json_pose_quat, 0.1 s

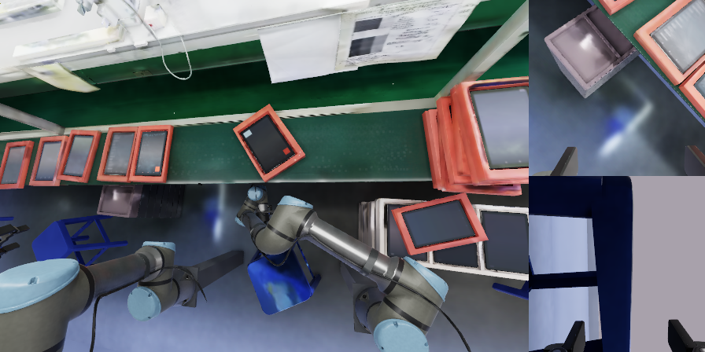R 169 85 -306, -99 -16 0, 0 0 100, 72. L 216 837 336, 34 7 -94, 71 -67 20, 88. Camera 312 -187 900, 19 23 -95, 3 -97 -23
{"right": {"position": [0.169, 0.085, -0.306], "rotation": [0.540, 0.538, -0.457, -0.458], "gripper": 0.072}, "left": {"position": [0.216, 0.837, 0.336], "rotation": [0.036, 0.898, 0.403, 0.171], "gripper": 0.088}}

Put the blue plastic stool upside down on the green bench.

{"right": {"position": [0.154, 0.081, -0.309], "rotation": [0.536, 0.539, -0.456, -0.463]}, "left": {"position": [0.217, 0.837, 0.336]}}
